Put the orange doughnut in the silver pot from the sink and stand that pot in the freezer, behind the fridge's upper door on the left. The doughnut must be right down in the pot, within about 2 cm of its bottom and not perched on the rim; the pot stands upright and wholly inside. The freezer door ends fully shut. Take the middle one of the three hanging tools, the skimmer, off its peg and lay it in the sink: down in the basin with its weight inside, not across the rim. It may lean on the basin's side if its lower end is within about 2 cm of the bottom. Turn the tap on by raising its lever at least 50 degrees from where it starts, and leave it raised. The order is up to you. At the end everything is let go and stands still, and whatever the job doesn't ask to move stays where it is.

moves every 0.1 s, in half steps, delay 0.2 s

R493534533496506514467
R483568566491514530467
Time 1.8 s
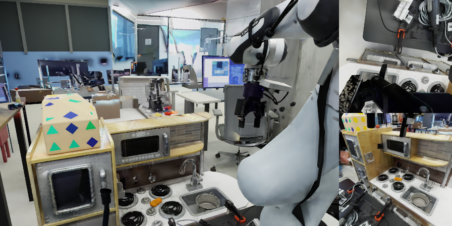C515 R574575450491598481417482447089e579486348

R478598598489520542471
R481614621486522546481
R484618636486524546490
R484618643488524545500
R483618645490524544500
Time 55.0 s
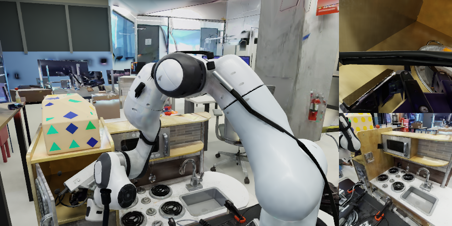C515 R406639451429536560557479579029e512518397

R512472493489518522500
R518462488487526530500
R525454482488528536500e507470471
R544454472493520517500e519454463
R559452462497510499500
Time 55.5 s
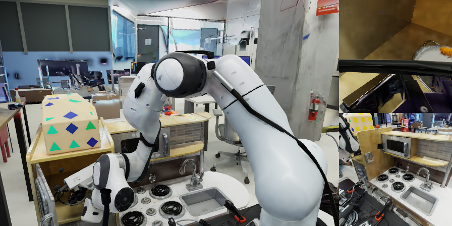C515 R406638451432532566567492573029e513517396

R581456443490500481500
R599462431480494467500
R615470418467490459500
R624474413458490455500
R633462422451492456500
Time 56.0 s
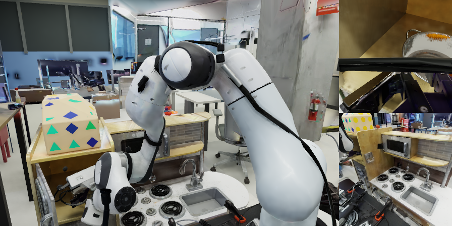C515 R415637443437543564569494572029e516512392

R638452431450494454500
R624430456460498463500
R605414475471502470500
R584406491480504479500
R558424489491502487500
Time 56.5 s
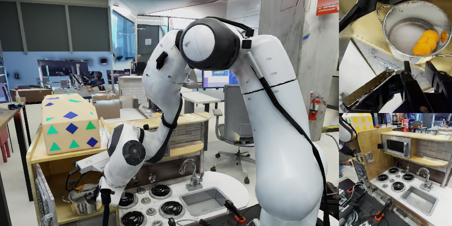C515 R436632431454578542568500574029e529499386

R551426489494500489500
R545442487496500493500
R550434491495500491500
R554428498495502491500
R550436496496500493500
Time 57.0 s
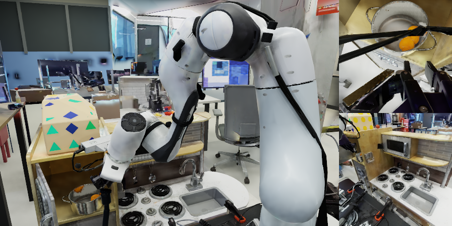C515 R441621433461584538571501570029e538493380

R554428498498504492500
R552444495500502491500
R554430496498506488500
R548410483492514486500
R542386473489522483500
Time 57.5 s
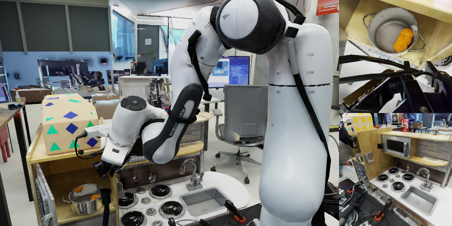C515 R444611435464586536575503567029e547488373

R508390434490528485500
R474404405492532489500
R443430385494536492500
R426454383494540494500
R417468388494542494500
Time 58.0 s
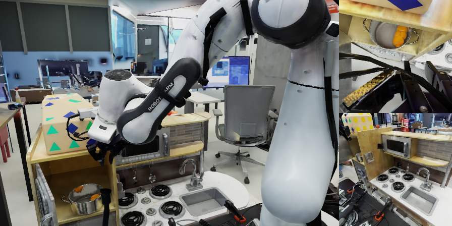C515 R442594425477591536586501551029e554486365

R411474393494542494500
R402480398494540494500
R397482401495538496500
R388492406498528496500
R382500411500520496500
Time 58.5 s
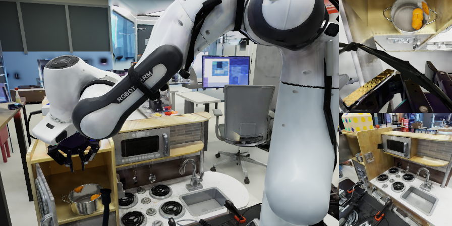C515 R426589402487592536596502529029e545488363

R377506419502512495500
R373510423503506496500
R406506453505504497500
R441502479505504497500
R472494503505504497500
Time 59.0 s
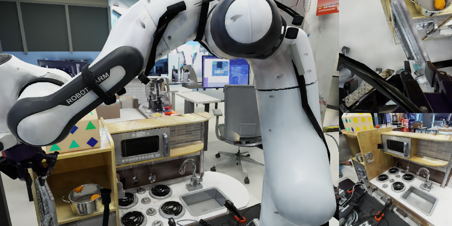C515 R406590384491593534597502522029e529494365

R491486512506502499500
R498482513508502498500
R501484511508502498500
R504488507
R503494501
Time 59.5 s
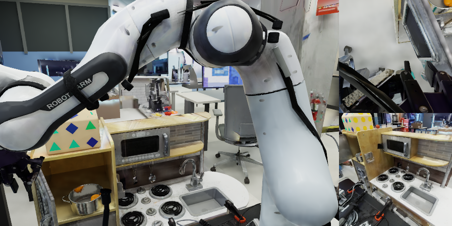C515 R402590384492593536598501521029e523497366

hold
hold
hold
hold
hold
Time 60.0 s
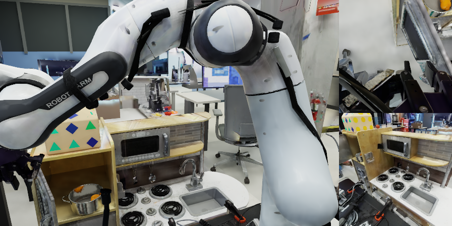C515 R403590384492593537598500521029e525496366

hold
R537498530
R575494560
R611492588
R633486604499494503500
R640492609502484504500
R642500608506476506500
R640512604508470507500
R638518605511464508500
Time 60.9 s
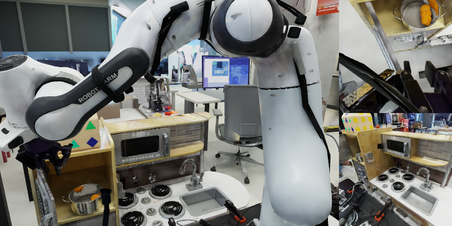C515 R419589404493591540598498522029e537491366

R635518607514462509500
R633518608515462508500
R628526604516462509500
R624534599515460510500
R600570569509460509500
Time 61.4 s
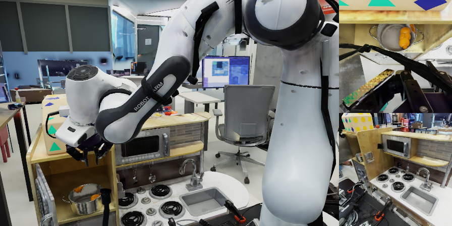C515 R440593427481587546592499540029e551486365

R579602542506460506500
R545630503500464504500
R515650476495470503500
R494662463489476501500
R479664461488478502500
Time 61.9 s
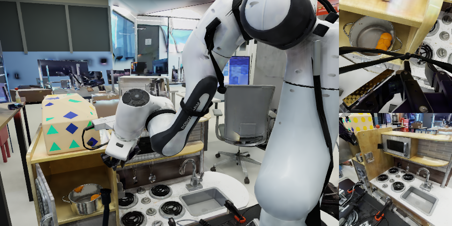C515 R454610437470583547580496560029e551488371

R465656469489482506500
R464614479490488507500
R456614474493488508500
R437586479510496522500
R419568484526504536500
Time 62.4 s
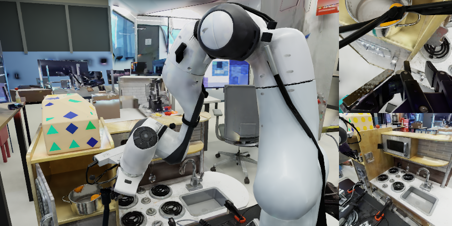C515 R452636432464583543573496568029e535496384

R406546485538510545500
R405530483543512550500
R420524491536512542500
R436524498530510531500
R457522514517506518500
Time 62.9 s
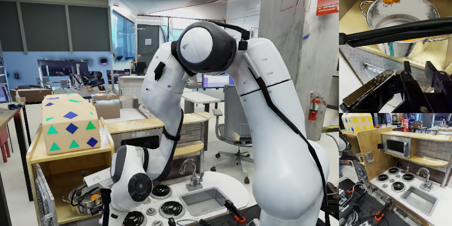C515 R435643432449559562576498565029e524504389

R468518529506502508500
R476516540
R481514544
R483516545495502496500
R483522541494500494500
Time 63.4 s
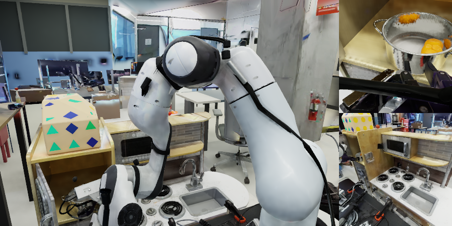C515 R424643436444543571578500562029e516511391

R484524538494500492500
R484526538493498490500
R485528540494498489500
R483526541494496489500
R493526529494496489500
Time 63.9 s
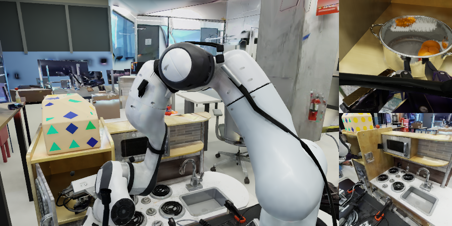C515 R419643443444542572579502561029e514514394

R502526517494496489500
R510526506494496489500
R512524501493496488500
R513522500493496488500
R513520500494496489500
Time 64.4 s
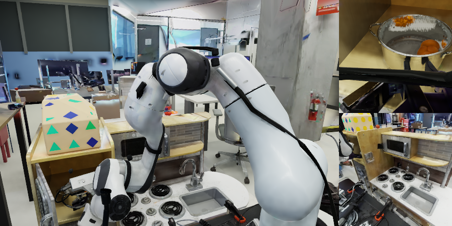C515 R416644446444542571579502561029e513516396

R514516501495498491500
R512512501497500495500
R506508499
R501504497
hold
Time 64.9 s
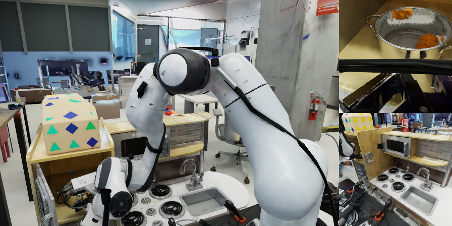C515 R418646447445546570578500562029e514517397

hold
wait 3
R526492468496500497500
R553488438492500493500
R594476422478498480500
R626458418465494469500
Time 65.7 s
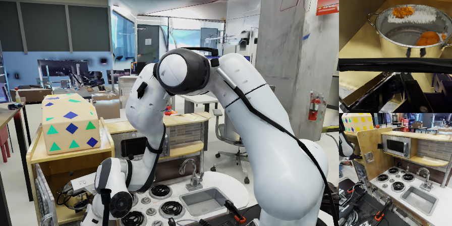C515 R419648444445548568578501562029e516515396

R650428433456492460500
R666408450452492458500
R653378477460500464500
R630366494472504474500
R593390496487506484500
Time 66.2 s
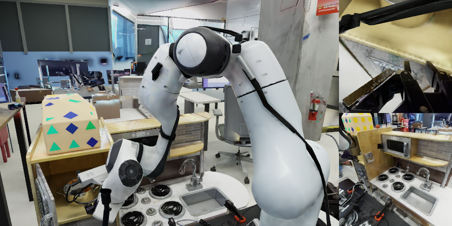C515 R439641431458578547575501566029e527503390

R571382505495508491500
R560376511500512496500
R555358523503516496500
R558344528505518497500
R552340513504522495500
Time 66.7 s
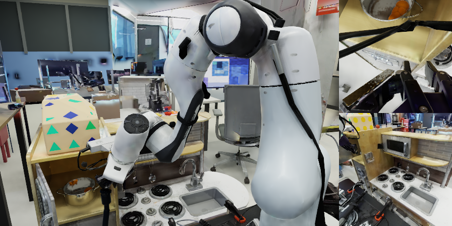C515 R445618436464583543578502562029e543491378

R547346500502526492500
R517384448496530488500
R485418408490532485500
R457460378485534485500
R439488369483534484500
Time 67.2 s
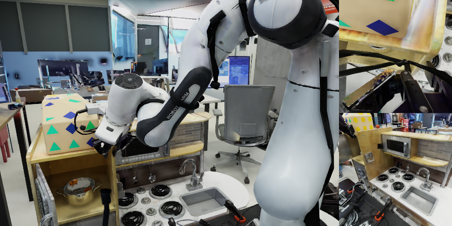C515 R444590435470583547587503550028e555486365

R427504373481536485500
R421512379479538486500
R413516385477538487500
R410518387478538489500
R399522393483532489500
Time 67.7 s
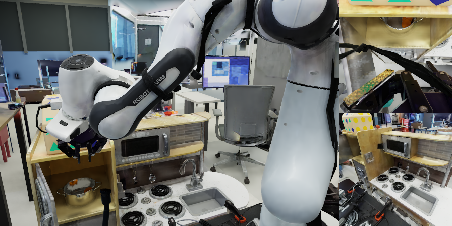C515 R429586409482589542594502535028e550487362

R393526398488524491500
R386528402493518490500
R382530407496514493500
R416526441501512493500
R452520474503512494500
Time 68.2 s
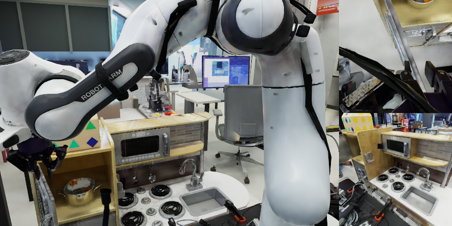C515 R409587388487593535596503526028e534492366

R485514501505512493500
R503506514505510493500
R511502512506510494500
R515502510506508494500
R513502507506508494500
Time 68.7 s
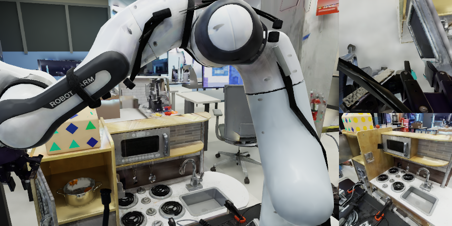C515 R401590384489593534597503524028e524497368

R510504502503504496500
R504504498
hold
hold
hold
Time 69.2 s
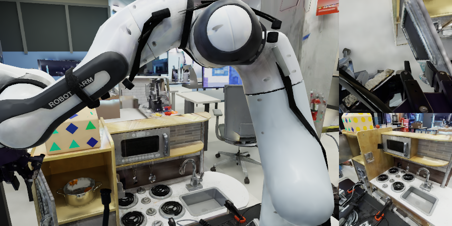C515 R403590384492593536598500521028e523497368

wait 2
R501522502
R502546504
R510562510500502500500
R518570517
R542552541497492504500
R565530565495480503500
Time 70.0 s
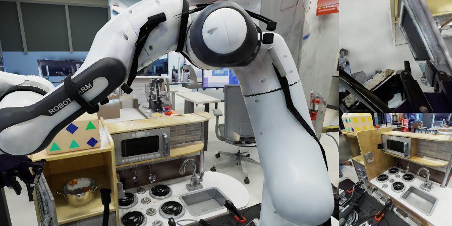C515 R403596385494593537598498520028e523498369

R586510588492468502500
R606494600489460501500
R623492598488462499500
R630494594487468498500
R624496592493472499500
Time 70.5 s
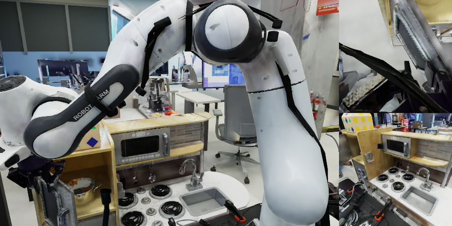C515 R412601400489594532594499535028e529495372

R616496590496476500500
R592496591506480506500
R572496595514482513500
R551496591522484515500
R538496588527484517500
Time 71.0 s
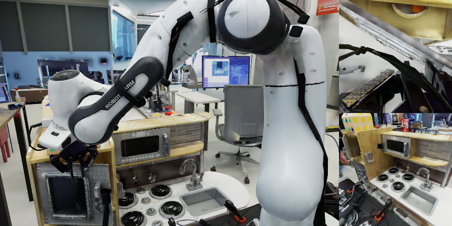C515 R427601419486594530589499546028e540490372

R527494567526490518500
R520494550521494518500
R514492535518498517500
R512494530517498516500
R512494518511500512500
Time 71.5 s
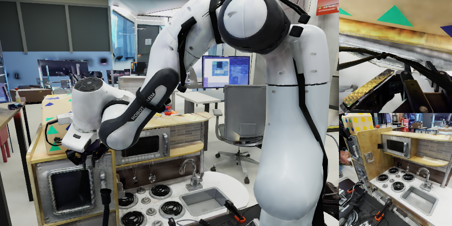C515 R429600433476586544586498551028e542490373

R513498511505498509500
R513496511499500507500
R513496511499498507500
R513496511499498507500
R513496511498498505500
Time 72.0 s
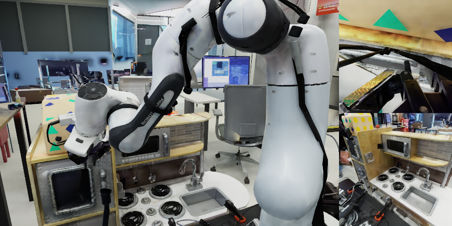C515 R429600434474583548586498551028e542490373

R515494510
R515494510
R513494511
R512494509
R509494509
